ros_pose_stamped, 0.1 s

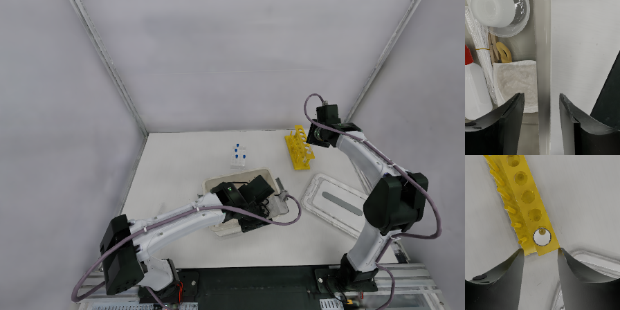R 493 -287 188, 69 -24 -68, -33 -95 0, 33. L 166 14 147, 16 -42 -90, -98 -20 -8, 35. Camera -76 73 802, 63 0 -77, -2 -100 -2
right_pose: {position: {x: 0.4925, y: -0.2868, z: 0.1883}, orientation: {x: 0.904, y: -0.152, z: 0.395, w: 0.065}}
right_gripper: {position: 0.0332}
left_pose: {position: {x: 0.1662, y: 0.0141, z: 0.1468}, orientation: {x: 0.749, y: -0.622, z: 0.199, w: 0.112}}
left_gripper: {position: 0.0351}

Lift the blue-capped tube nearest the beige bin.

right_pose: {position: {x: 0.4924, y: -0.2870, z: 0.1880}, orientation: {x: 0.904, y: -0.152, z: 0.395, w: 0.065}}
right_gripper: {position: 0.0340}
left_pose: {position: {x: 0.1614, y: 0.0338, z: 0.2014}, orientation: {x: 0.771, y: -0.598, z: 0.193, w: 0.106}}
left_gripper: {position: 0.0355}
